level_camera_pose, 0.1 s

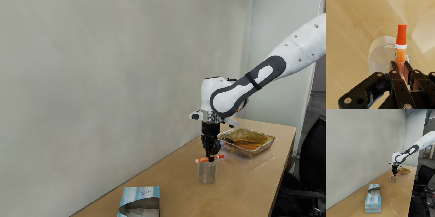R 202 408 819, 3 100 0, 26 -1 -96, 16. Camera 518, 0 23 97, 100 0 0
R551602455503600500526499404016

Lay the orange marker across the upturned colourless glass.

R549603456500600500528500404000
